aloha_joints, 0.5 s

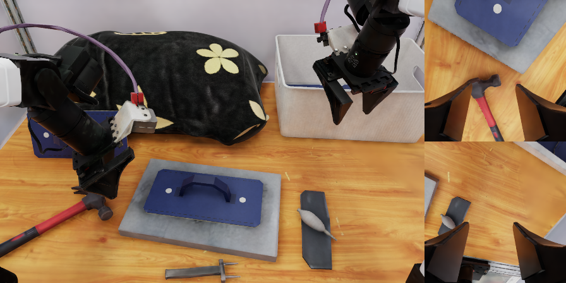R joints 7 100 93 -65 -1 -17, 358 -271 173, 30 6 -95, 39 -92 6, 65. L joints -18 78 53 -47 20 46, 239 188 98, 16 -42 -89, -92 -39 2, 65. Camera -155 -23 549, 75 4 -67, 3 -100 -2
[-0.316, 1.367, 0.924, -0.812, 0.356, 0.795, 0.73, 0.117, 1.740, 1.620, -1.129, -0.018, -0.299, 0.73]

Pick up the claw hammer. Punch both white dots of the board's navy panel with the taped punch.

[-0.085, 1.214, 0.774, -0.742, 0.446, 0.813, 0.74, 0.335, 1.682, 1.477, -1.263, 0.039, -0.272, 0.74]
